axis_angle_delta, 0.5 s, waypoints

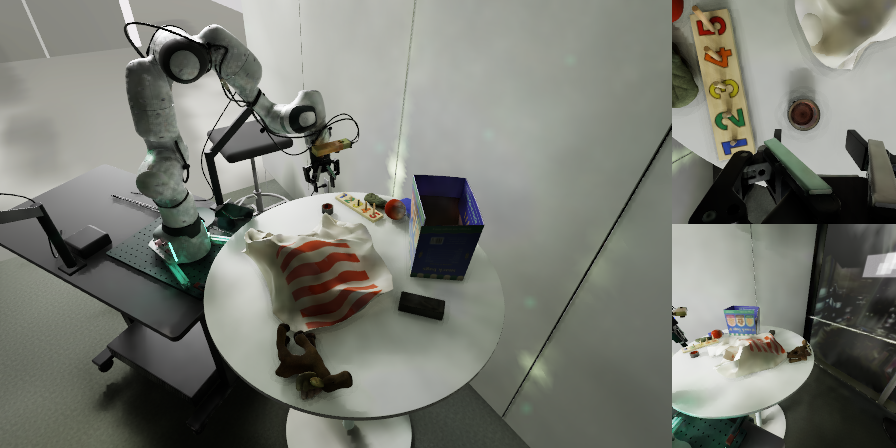R 313 402 98, 22 -16 -96, -49 -87 3, 67. Camera 941 -609 857, -39 68 -62, 87 50 0

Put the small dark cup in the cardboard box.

position: 1.8 -0.9 -7.3; rotation: 0.74 -0.57 -0.36 2.1; gripper: 6.8
